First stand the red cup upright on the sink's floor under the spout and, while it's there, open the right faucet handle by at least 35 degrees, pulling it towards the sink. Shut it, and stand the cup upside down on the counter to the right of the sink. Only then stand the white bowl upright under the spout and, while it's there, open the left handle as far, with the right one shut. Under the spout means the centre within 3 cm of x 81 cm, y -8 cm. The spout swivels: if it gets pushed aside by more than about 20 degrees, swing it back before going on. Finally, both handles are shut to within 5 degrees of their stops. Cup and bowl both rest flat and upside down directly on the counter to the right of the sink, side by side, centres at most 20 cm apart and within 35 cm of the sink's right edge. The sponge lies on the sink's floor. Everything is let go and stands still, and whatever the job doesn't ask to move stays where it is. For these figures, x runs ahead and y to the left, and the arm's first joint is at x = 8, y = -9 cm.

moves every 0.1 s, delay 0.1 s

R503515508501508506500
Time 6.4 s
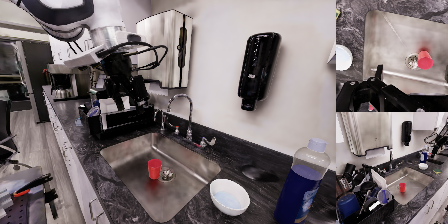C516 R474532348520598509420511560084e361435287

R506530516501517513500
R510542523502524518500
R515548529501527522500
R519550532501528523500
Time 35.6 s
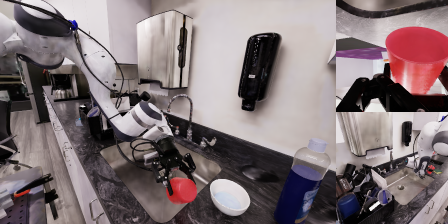C516 R516583327537537415592497538067e402481368

R522486470464500488490
R519485474468500489490
R514483480475500491490
R510480484480501493490
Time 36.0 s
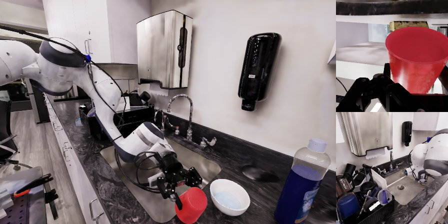C516 R522586320542507409591500542067e403502375

R506478488487503495490
R502476490491504497490
R499476491494504498490
R497477490495505498490
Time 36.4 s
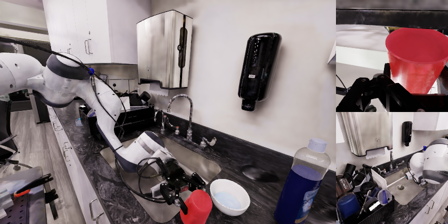C516 R525586319544495410590501544067e403512376

R496477489496505499490
R495478488496505499490
R496482490497504500490
R496489493498503501490
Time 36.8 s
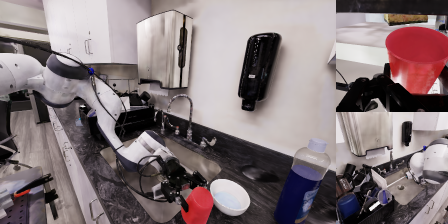C516 R525582318542492410590500543067e403512376

R495495495
R496499497
R496500498
R497500499
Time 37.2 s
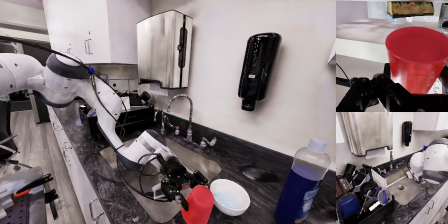C516 R524580316541490409591501541067e404512376

R498501500
R498502501
R499503501
R499503500
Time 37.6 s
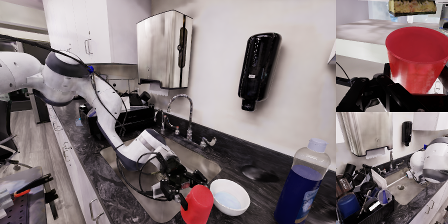C516 R524580316540491409591501540067e404511376

hold
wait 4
R502506500499500499490
R502512501498500498490
R502518501496500497490
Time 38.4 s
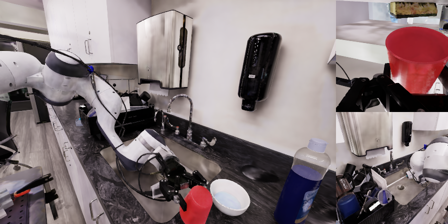C516 R523581316540492409592502540067e404511376

R503521502495500496490
R504520502495500496490
R505520502495500496490
R505514501496500496490e510520495
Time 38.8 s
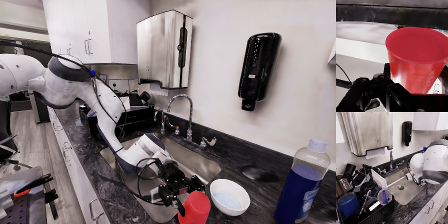C516 R523586316540490409591503540067e405514375

R504509501497500496490e509515495
R505505501498500497518
R505502501498500497518
R504501502498500497518
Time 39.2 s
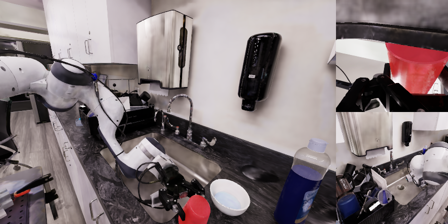C516 R523588316540488409591503540069e406516374

R502501502498500497512
R502502502
R502503501
R502503500
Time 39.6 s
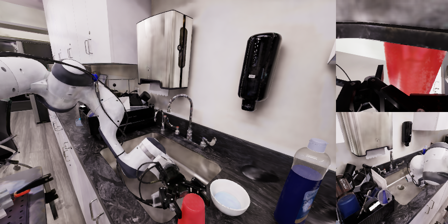C516 R524588317540487409592501540084e407517374

R501502499
hold
hold
R500498500
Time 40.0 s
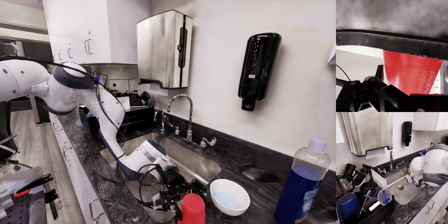C516 R524589316540485410591501541084e407519374

R500498500
R498485504503500501500
R496472507506501502500
R493458514511500505500
R489450518515500508500
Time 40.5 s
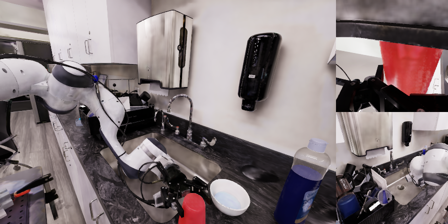C516 R525585318540486410591499541084e407516374

R486452522523500513500
R484459524529500516500
R484469523534500518500
R484477522538501518500
